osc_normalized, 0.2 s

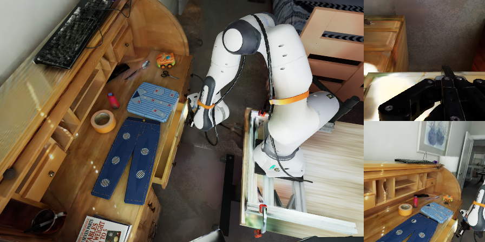R 403 -185 46, 27 1 -96, 4 100 2, 0. Camera 315 458 1109, 11 -52 -85, -98 -20 0

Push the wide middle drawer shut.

[0.137, -0.008, -0.003, 0.001, -0.013, 0.000, 1.00]
